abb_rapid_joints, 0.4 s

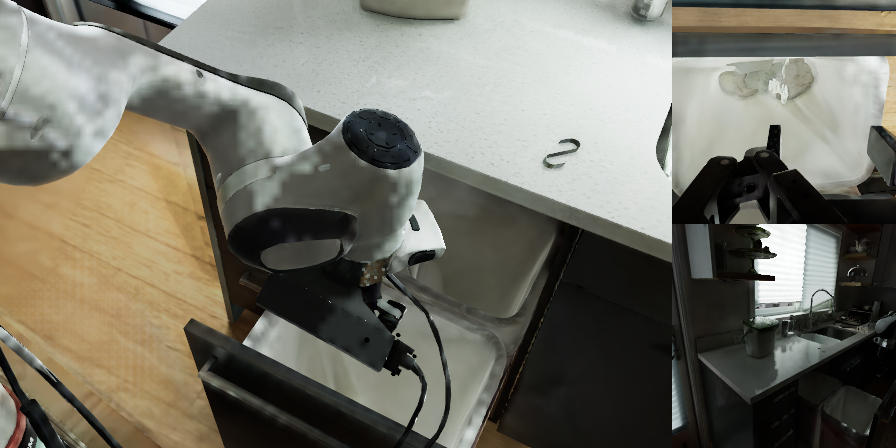R joints -6 -9 -32 -144 1 132 -47, 350 -247 28, -1 12 -99, -15 98 12, 58. Camera -10 -518 783, 50 38 -78, 60 -80 0
MoveAbsJ [-5.6,-9.4,-32.2,-144.3,0.7,132.1,-46.9], vmax, fine, tool0;
g_MoveTo 58.4;

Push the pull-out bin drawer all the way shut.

MoveAbsJ [-9.9,-16.9,-35.9,-150.7,-2.6,129.7,-51.9], vmax, fine, tool0;
g_MoveTo 43.4;
